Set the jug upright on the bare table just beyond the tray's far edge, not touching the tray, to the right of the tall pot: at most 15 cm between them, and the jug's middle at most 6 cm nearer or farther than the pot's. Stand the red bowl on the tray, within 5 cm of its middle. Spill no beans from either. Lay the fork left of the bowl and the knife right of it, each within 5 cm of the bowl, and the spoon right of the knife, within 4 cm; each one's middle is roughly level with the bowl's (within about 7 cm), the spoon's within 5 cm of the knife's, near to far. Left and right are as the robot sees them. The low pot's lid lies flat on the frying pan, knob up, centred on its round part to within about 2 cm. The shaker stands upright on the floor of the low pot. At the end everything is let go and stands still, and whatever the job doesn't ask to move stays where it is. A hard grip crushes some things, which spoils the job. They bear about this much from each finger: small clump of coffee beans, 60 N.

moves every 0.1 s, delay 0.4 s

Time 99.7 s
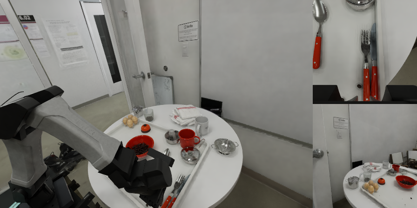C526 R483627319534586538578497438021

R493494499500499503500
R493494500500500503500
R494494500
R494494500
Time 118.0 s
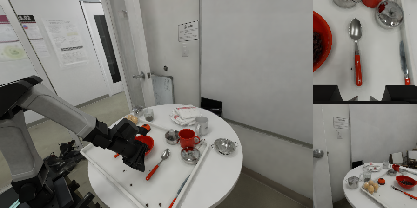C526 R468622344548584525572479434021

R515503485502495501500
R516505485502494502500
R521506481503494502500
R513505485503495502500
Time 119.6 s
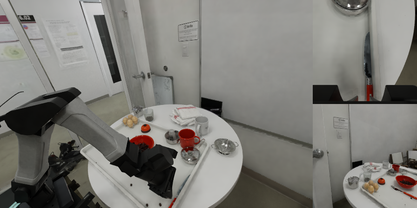C526 R492634326546586525575478437021

R507503510504498498500
R505502510504498498500
R504499510504498498500
R505498510504498497500
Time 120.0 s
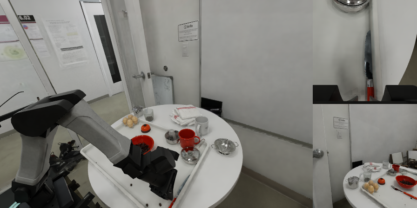C526 R492636326545586525575479437021

R505497509504498497500
R505497509504498498500
R504498510504498498500
R504498510504498498500
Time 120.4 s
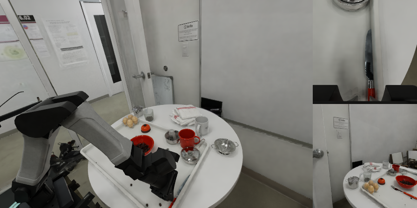C526 R492637326544586525575479437021

R504498509504498498500
R502499507503499499500
R501499505
R500500504
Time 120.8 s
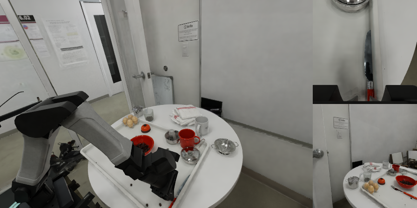C526 R493637327545585526575479437021

R499500502
hold
hold
hold
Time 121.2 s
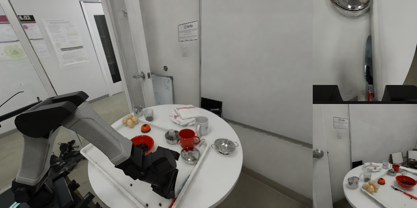C526 R493637328546584528576480438021

R499501490494501500500
R498502483490502501500
R498503477487502501500
R497502479488502501500
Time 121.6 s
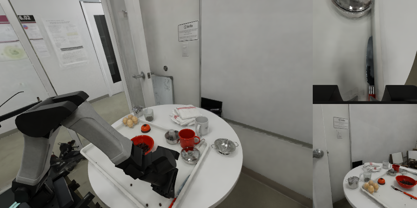C526 R493637329546584529576480438021

R496505480488502502500
R494507481489502503500
R493509481489502503500
R493507484490501503500
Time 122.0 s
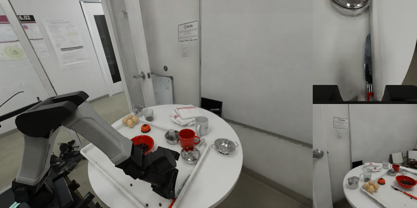C526 R494637327546585524575477438021

R493505485491501503500
R491506484491501504500
R490507484490501505500
R489508483490501505500
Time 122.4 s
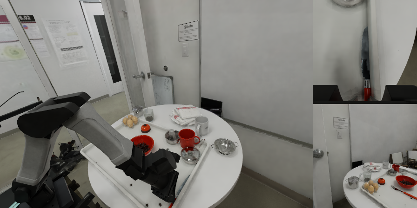C526 R493638324546587519574474438021

R489508484491501505500
R490507484491501505500
R489507484492501505500
R489507484492501505500
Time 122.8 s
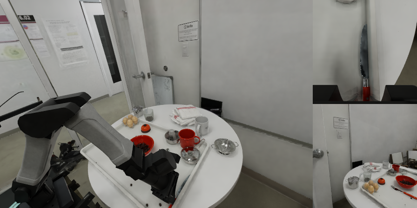C526 R493639323546587517574473438021

R489507484492501505500
R489508484492501505500
R490507485493501505500
R490507487494502505500
R492504490496502503500
R492504491496502503500
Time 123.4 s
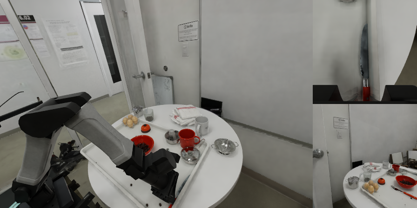C526 R493639323546587516575472440021

R493504491497502503500
R493504491497502503500
R493504491497502503500
R493504497500501503500
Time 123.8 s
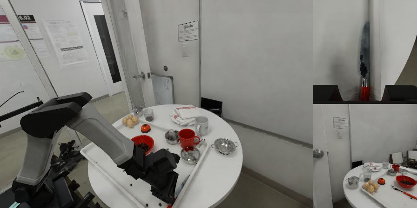C526 R492639323544588514575472440021

R493505503504501503500
R494504509507500502500
R495504515511499502500
R495504515511499502479
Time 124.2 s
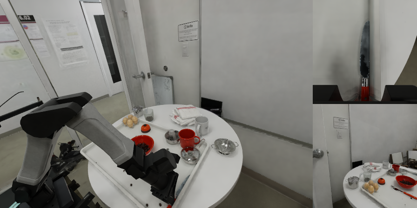C526 R492639323544589514575472441021

R495504514510499502479
R496502514510499501489
R496502513509499501489
R496502513509499501489
R499497513510499500490
R502492514510499498490
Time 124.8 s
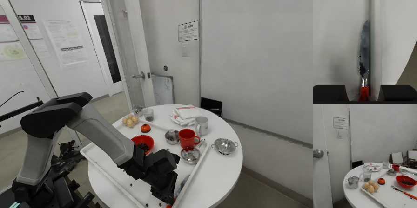C526 R492640323544589514575473440012

R505484514510499496490
R509476514510499494490
R514465514510499491490
R518455514510499488490
R518455515510499489490
R517460516510498489490
R514469516509498491490
R513473516509498492490
R513473516509498492490
R513473516509498492490
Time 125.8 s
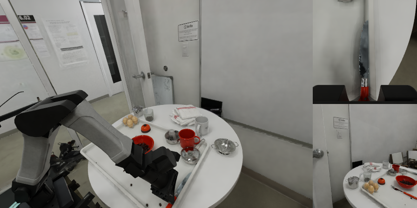C526 R493635322546587515574471439012

R512475515508498492490
R510480513507498493490
R505490509505498496490
R501500506503499498490
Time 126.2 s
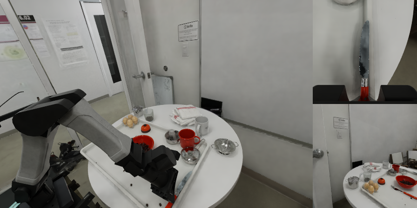C526 R494633323547587516574471439012

R499504503
R499504501
R501502499
R502501499
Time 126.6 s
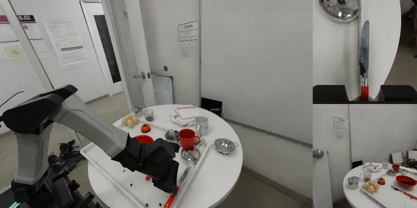C526 R497628326552582522573470438012

R500502499
R499502499
R499503499
R499503499
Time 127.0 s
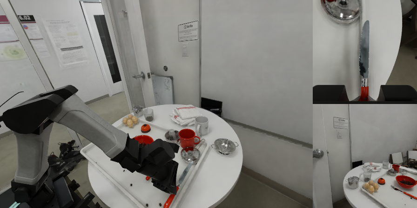C526 R497628326553582523573470438012

R499503499
R499503498
R499503498
R499503499
R499503499
R499502499
R499502499
R488500509500500503490
R476497519501500504490
R476497518501500504490
R476489526501500503490
R481480528502500501490
R478477530502501502490
R474480533502501503490
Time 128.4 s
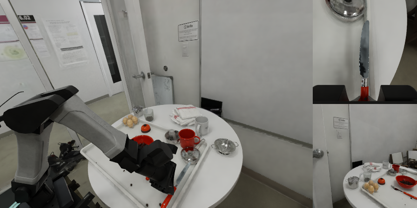C526 R490631329548585524575475439012

R470486534502501506490
R467491533501502507490
R469496534501502508490
R471498534502503508490
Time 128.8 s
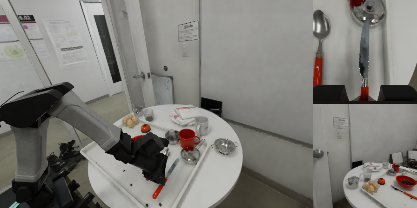C526 R484628341546584528577478440012

R474498534502503508490
R476505531502502510490
R478511526502502511490
R482515521502502511490
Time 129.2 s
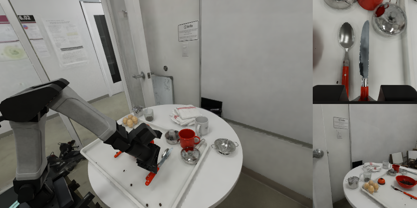C526 R476628354540586531579485441012

R486515517502501510490
R490514513502501508490
R495511511503500506490
R498509510503500504490
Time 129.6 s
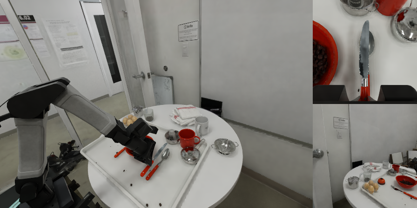C526 R470631361535588533580491441012

R500508510503499503490
R503506511503499502490
R505504512504499501490
R507503512504499499490
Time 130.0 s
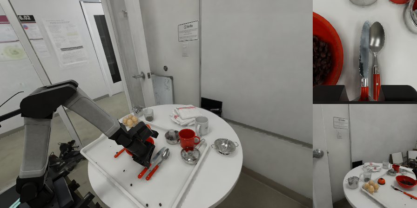C526 R467636362529590532579496439012

R508502512504499499490
R508502512504499498490
R507502511504499499490
R506502511504499499490
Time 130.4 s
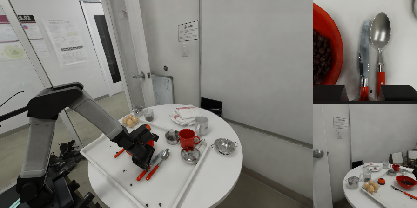C526 R466639362526591531580498439012

R505502510503499500490
R504502509503499500490
R504502509503499500490
R504502509503499500490
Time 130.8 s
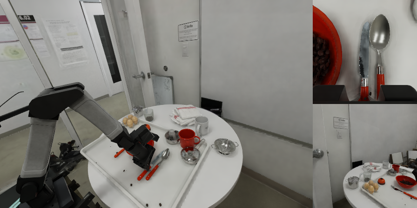C526 R467640362528591532579497439012

R503502508
R501502507
R501502506
R501502506
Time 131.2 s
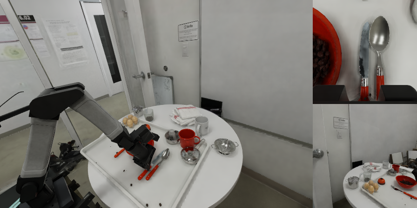C526 R467640363528590533579497439012

R500502505
R499502504
R498502503
R497502502
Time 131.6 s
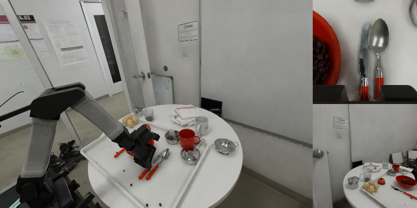C526 R468640363529590534580498439012

R497502501
R497502501
R496502501500499501514
R496502501500499501511
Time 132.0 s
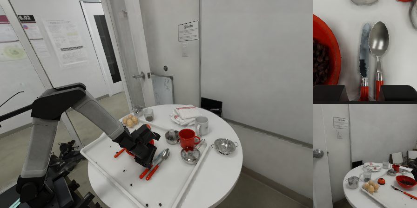C526 R469640364529589535580498439012

R496502501500499501510
R498499499
R499499498
R499499498
R499499498
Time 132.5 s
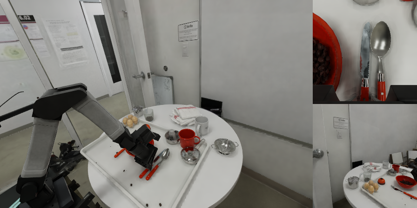C526 R468640365528589536580499440021

R505487501500500497500
R511474504502500494500
R518460507504500490500
R523445510506500486500
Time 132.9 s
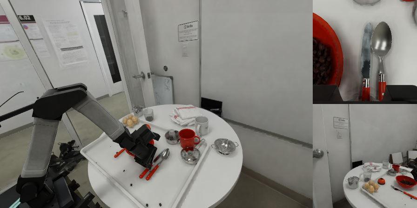C526 R468640365528589536580499440021

R516432502508503487509
R504428492508505490509
R482433492507506494524
R463443497506507499519
R452451503505507502525
R448456508504507503513
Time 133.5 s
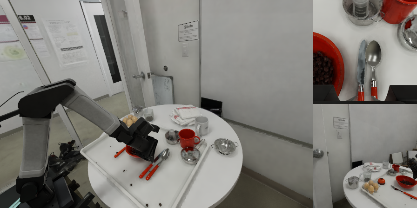C526 R474625368539582542579493440031

R448456509503507503515
R450456505502509503506
R456461499501511502506
R460466495500511503500
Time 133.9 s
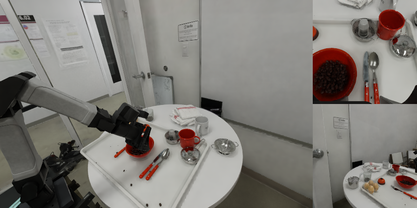C526 R464606371544576549577496437067

R473482488498510503500
R485495484496509504500
R494501482495508503500
R496500484496506501500
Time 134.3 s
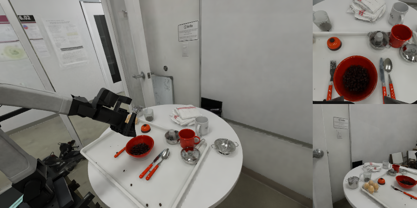C526 R450591379546571553576499435074

R498499486496505500500
R499498487497505500500
R499497489498504499500
R499496492499503499500
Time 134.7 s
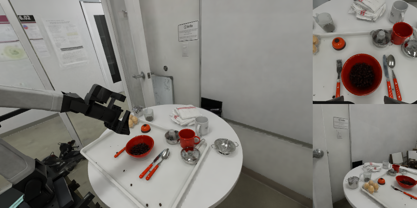C526 R447590378545573551574501433074

R500498495
R499502497
R499504499
R498504500
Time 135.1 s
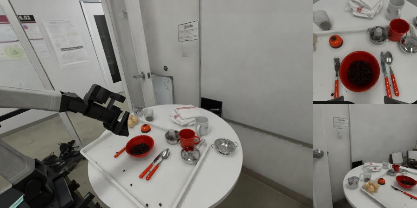C526 R447589376547574548572499430074

R499502500
hold
hold
hold
